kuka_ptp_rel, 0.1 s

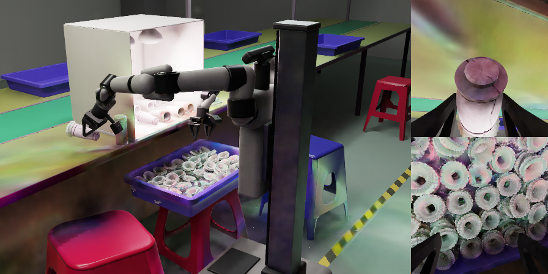R joints -60 62 -64 -97 -27 -52 -56, 426 -187 -40, -7 22 -97, 21 96 20, 77. L joints -85 52 -76 -73 -51 -37 -39, 609 317 95, 52 17 -84, -33 94 -1, 45. Torso joints 360. Base. Camera -782 1539 729, 53 -77 -34, -82 -57 0

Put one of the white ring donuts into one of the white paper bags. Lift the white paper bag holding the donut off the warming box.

R: PTP_REL {A1 1.61, A2 -1.76, A3 1.50, A4 -0.38, A5 -8.13, A6 -1.59, A7 2.32}
R: GRIP(78.5)
L: PTP_REL {A1 2.49, A2 -3.89, A3 2.02, A4 4.95, A5 -2.56, A6 -0.73, A7 1.19}
L: GRIP(0.0)
